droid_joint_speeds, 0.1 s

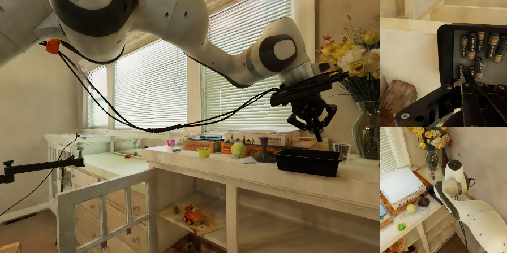R joints -15 46 -2 -58 -4 129 -25, 830 -262 108, 37 -18 -91, -15 96 -25, 0. Camera 197 -453 164, 62 78 -3, 78 -62 -2

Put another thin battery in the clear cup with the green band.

[0.01, 0.12, -0.02, 0.07, 0.00, 0.06, 0.05, 1.00]
